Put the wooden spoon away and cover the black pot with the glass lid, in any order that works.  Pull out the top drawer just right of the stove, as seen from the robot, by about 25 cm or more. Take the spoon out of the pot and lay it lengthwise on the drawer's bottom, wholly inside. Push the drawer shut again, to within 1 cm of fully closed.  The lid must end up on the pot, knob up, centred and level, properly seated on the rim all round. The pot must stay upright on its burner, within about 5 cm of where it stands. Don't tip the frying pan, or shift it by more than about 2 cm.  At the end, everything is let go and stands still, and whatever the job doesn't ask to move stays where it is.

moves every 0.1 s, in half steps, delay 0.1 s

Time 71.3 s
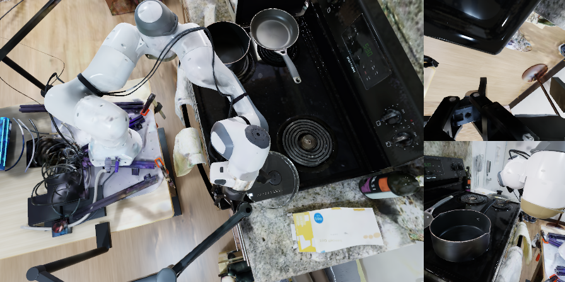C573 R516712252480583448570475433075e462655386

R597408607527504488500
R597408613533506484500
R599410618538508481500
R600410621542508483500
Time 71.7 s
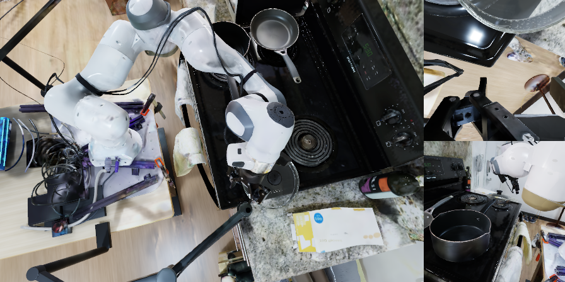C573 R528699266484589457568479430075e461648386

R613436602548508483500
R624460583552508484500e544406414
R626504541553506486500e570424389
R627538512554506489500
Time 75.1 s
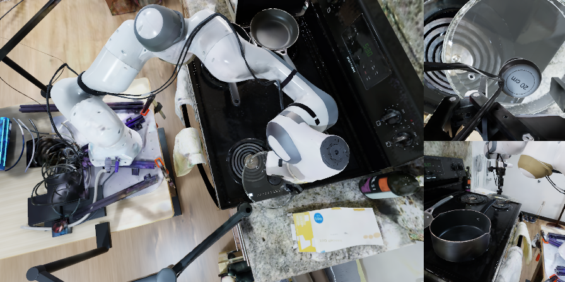C573 R556704280489599500562507422075e475631361

R511520499
R510522497
R510526495
R511524493
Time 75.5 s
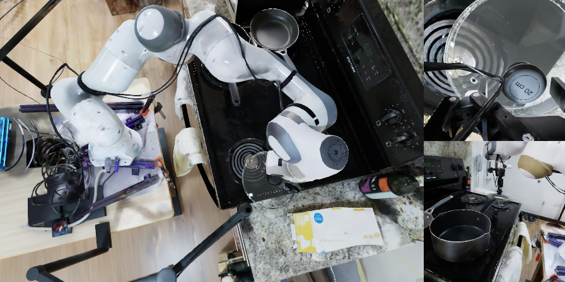C573 R556706281489599501562508422075e475632361

R511520491
R510516489
R510512489
R512512489
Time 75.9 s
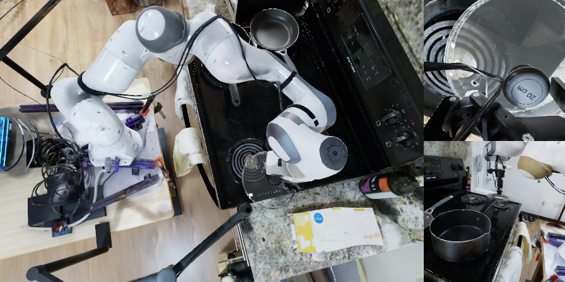C573 R556708281488599502562509422075e476632361

R510510489
R506506489
R503504492
hold
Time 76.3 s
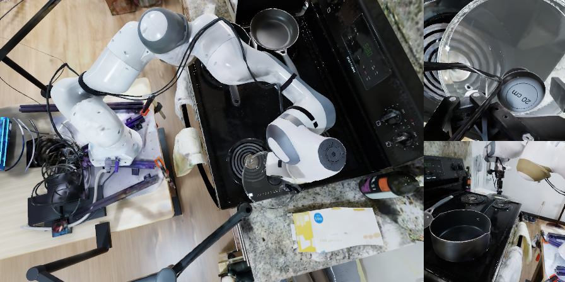C573 R557709280490599501562507422075e476634362

hold
R497494501
R497494501
R499496502
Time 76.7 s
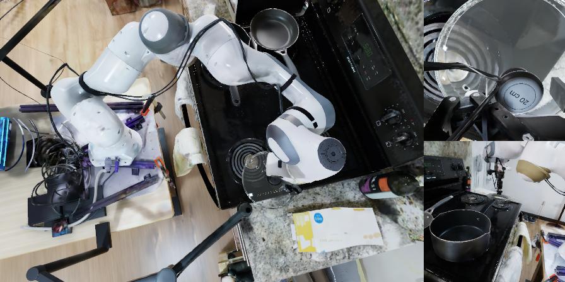C573 R557709280490599500562506422075e476635362

R499498504
R498498506
R498498506
R498498506
R499498504
R497498503
R497500503
R497500503
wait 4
R500498500502498501460
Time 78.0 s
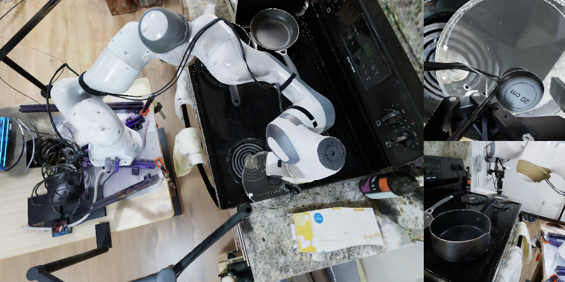C573 R557709280490599500562506422075e476635362

R499498502502498501460
R499498502502500501460
R499498502502500501460
R500498500502500501460
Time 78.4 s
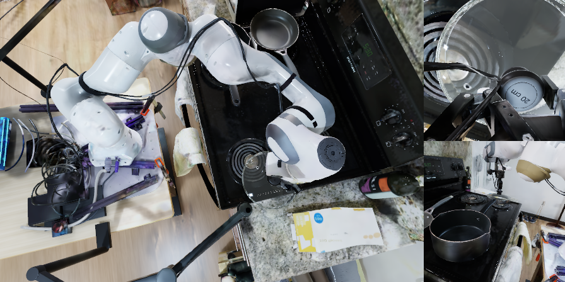C573 R557709280490599500562506422054e476635362

R500498500502500501460
R500498500502500501460
hold
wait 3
R500474500
